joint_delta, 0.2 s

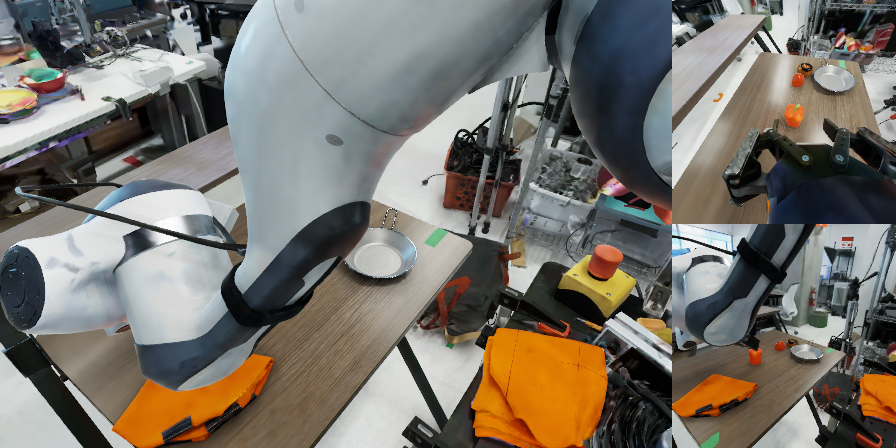R joints 29 57 -7 -81 -50 115 -48, 681 114 97, 20 -74 -64, -97 -26 0, 80. Camera 254 406 586, 50 -60 -62, -77 -64 0

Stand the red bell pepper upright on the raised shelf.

R487523491509495524502501
